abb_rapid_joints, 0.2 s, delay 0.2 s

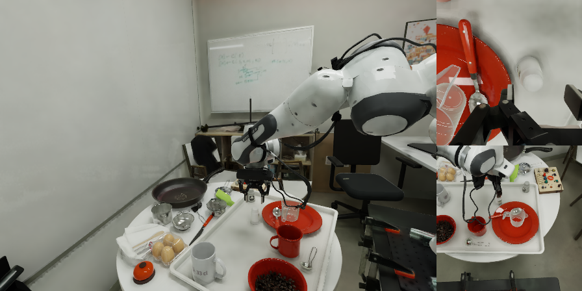R joints 45 59 -56 -105 63 127 36, 619 -57 114, 0 0 -100, 97 25 0, 62. Camera 315 732 595, 50 -83 -26, -86 -51 -5
MoveAbsJ [45.2,59.2,-55.7,-105.1,62.7,127.1,35.6], vmax, fine, tool0;
g_MoveTo 62.5;

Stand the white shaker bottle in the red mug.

MoveAbsJ [42.2,62.0,-51.6,-103.4,64.8,130.2,34.5], vmax, fine, tool0;
g_MoveTo 62.3;
